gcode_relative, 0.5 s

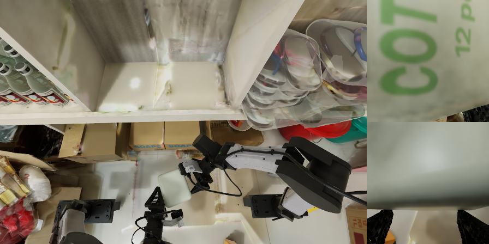R 91 -25 330, -51 62 -59, 86 33 -39, 80. L 50 90 343, 93 -8 -37, -37 -3 -93, 84. Camera 51 6 1038, 40 -2 -92, -3 -100 1

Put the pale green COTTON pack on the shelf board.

T1 G91 G1 X16.1 Y10.4 Z68.3 A5.9 B1.7 C-6.4 S80.6
T2 G91 G1 X20.8 Y15.9 Z63.1 A0.8 B1.1 C-4.0 S83.1
